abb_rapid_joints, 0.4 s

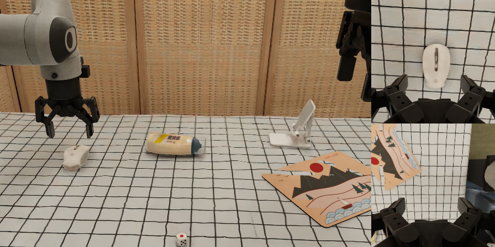R joints -1 -40 0 -154 1 112 46, 326 -252 309, -3 2 -100, -100 3 3, 85. L joints 3 29 0 -113 1 142 -43, 612 283 76, 0 1 -100, 1 -100 -1, 85. Camera -164 -2 486, 90 0 -44, 0 -100 0
T_ROB_R: MoveAbsJ [-0.9,-40.1,-0.1,-153.9,0.8,112.3,45.7], vmax, fine, tool0;
T_ROB_R: g_MoveTo 84.9;
T_ROB_L: MoveAbsJ [2.8,29.0,0.2,-113.4,0.5,142.3,-43.3], vmax, fine, tool0;
T_ROB_L: g_MoveTo 84.9;

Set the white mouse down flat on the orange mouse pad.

T_ROB_L: MoveAbsJ [3.1,29.6,-0.1,-112.9,0.4,142.5,-43.5], vmax, fine, tool0;
